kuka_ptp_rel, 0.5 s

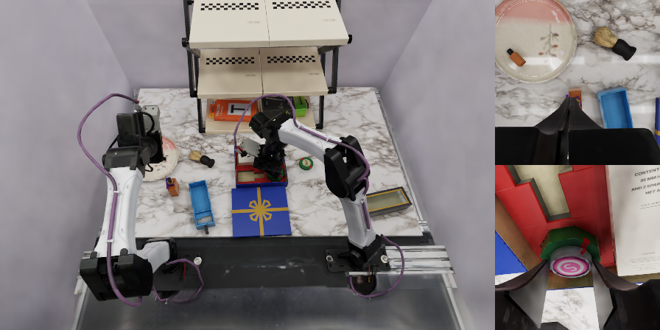R joints 39 125 102 -65 -6 -40, 317 -55 43, -4 12 -99, 98 -19 -6, 44. L joints 5 63 64 -46 4 2, 289 325 215, 70 1 -71, 3 -100 1, 0. Camera -179 54 929, 51 -1 -86, -1 -100 0

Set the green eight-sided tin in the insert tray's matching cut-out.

R: PTP_REL {A1 1.78, A2 1.53, A3 0.23, A4 0.07, A5 2.68, A6 0.96}
R: GRIP(28.5)
